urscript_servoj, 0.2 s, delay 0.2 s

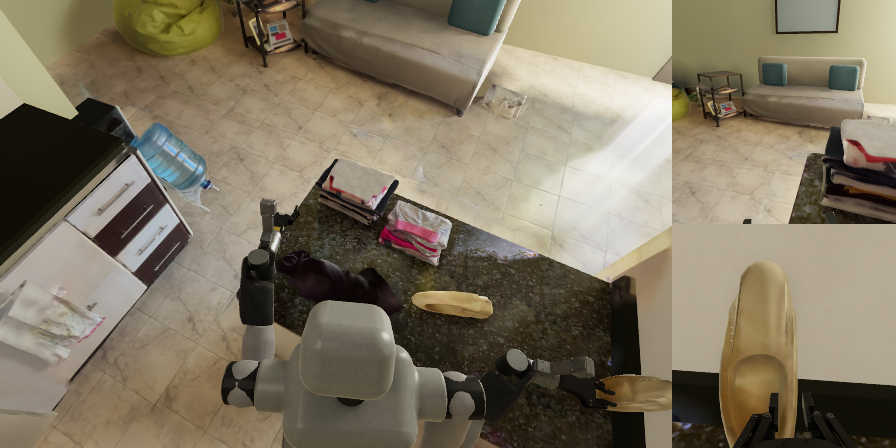R joints -23 3 51 -113 17 13 -63, 50 -709 121, -29 -96 -1, -96 29 4, 21. L joints -10 8 -2 -116 -7 50 -6, 574 234 174, 96 -10 -26, -10 -99 1, 70. Camera -97 38 1135, 54 1 -84, 6 -100 2
servoj([-0.3950, 0.0570, 0.8816, -1.9744, 0.3041, 0.2256, -1.1067]) # right
rq_move(177) # right
servoj([-0.1728, 0.1316, -0.0322, -2.0182, -0.1307, 0.8725, -0.1099]) # left
rq_move(0) # left

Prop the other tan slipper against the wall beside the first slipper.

servoj([-0.4512, 0.0612, 0.8708, -1.9801, 0.2442, 0.1860, -1.0713]) # right
rq_move(176) # right
